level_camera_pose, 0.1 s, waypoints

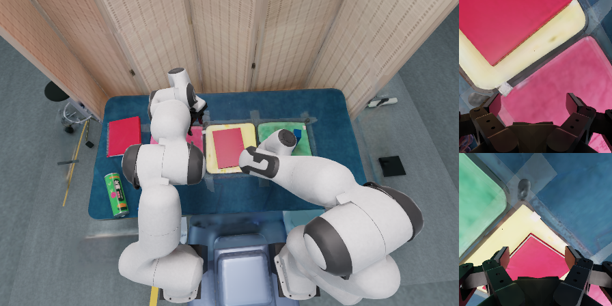R 112 997 390, -25 96 12, -64 -7 -76, 72. L -178 1020 581, 13 95 -28, -51 -18 -84, 85. Camera 1120, 0 92 40, 100 0 0
R528749347475596512436493424072 L456755395513595472449482416085

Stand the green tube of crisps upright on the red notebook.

R534740341477596516438498421072 L438751384505593463484464408085
